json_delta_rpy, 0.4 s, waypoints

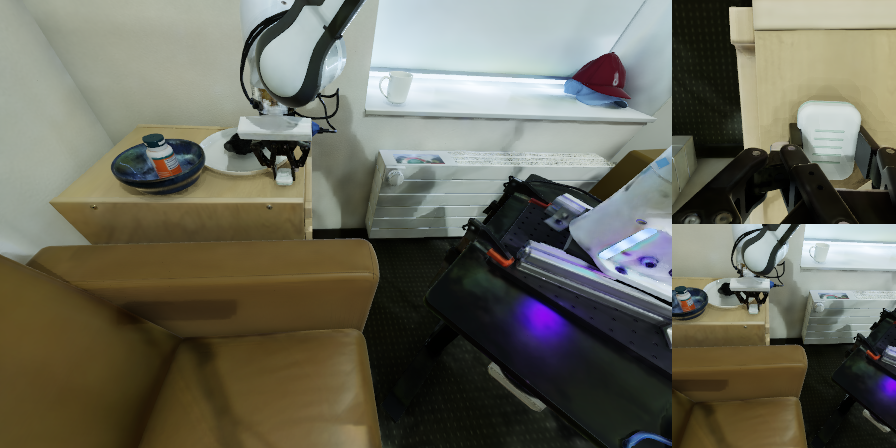R 612 297 -19, -1 0 -100, 67 75 0, 42. Camera 157 572 353, 47 -50 -72, -69 -73 5

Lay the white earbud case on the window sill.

{"arm": {"position": {"x": -15.3, "y": -23.5, "z": 61.3}, "grip": 0.02}}
